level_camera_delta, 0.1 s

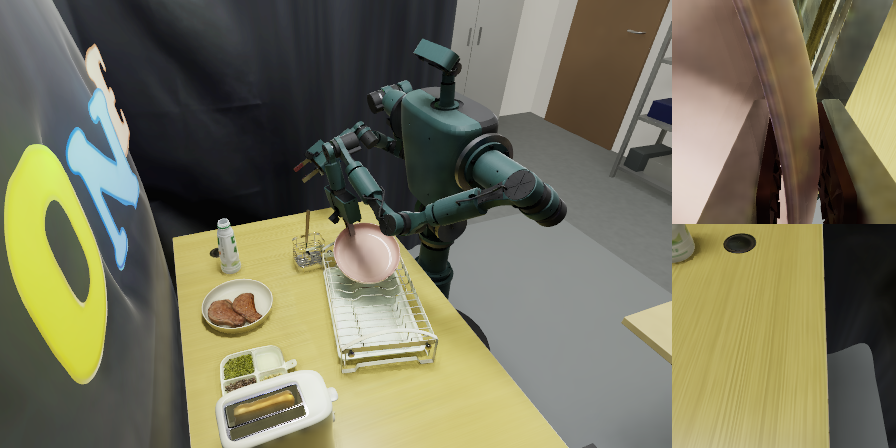R -132 759 1447, -78 51 -35, -40 2 92, 86. L 47 793 1122, 25 97 -5, -41 15 90, 9. Camera 962, 0 56 83, 100 0 0

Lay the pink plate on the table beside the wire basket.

R500502501500500500500 L502488498501500500491
